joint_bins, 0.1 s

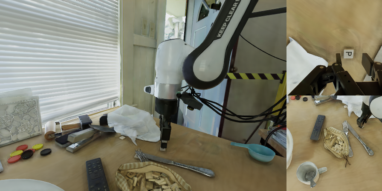R joints -3 27 1 -130 -3 158 -7, 531 -9 35, 1 0 -100, -16 99 0, 42. Camera 500 452 313, 23 -95 -23, -97 -24 2

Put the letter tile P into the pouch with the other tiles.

128 129 128 128 128 129 128 121
